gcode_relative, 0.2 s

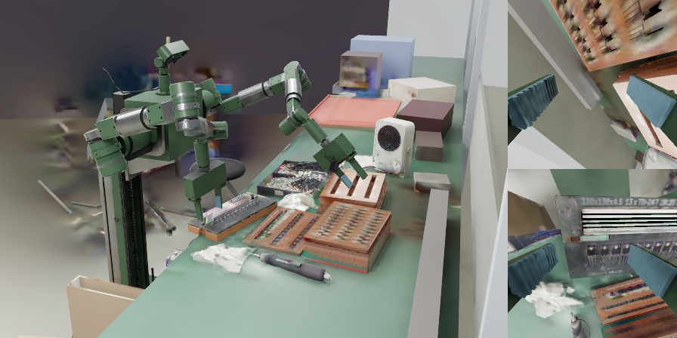R 240 -170 81, 4 12 -99, 32 94 12, 86. L 681 41 174, 70 -6 -71, -57 54 -62, 85. Camera 954 -1671 832, -33 88 -34, 94 35 0

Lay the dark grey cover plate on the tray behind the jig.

T1 G91 G1 X-0.7 Y-0.2 Z-0.5 A0.0 B0.0 C0.0 S86.0
T2 G91 G1 X0.0 Y0.0 Z0.0 A0.0 B0.0 C0.0 S86.0
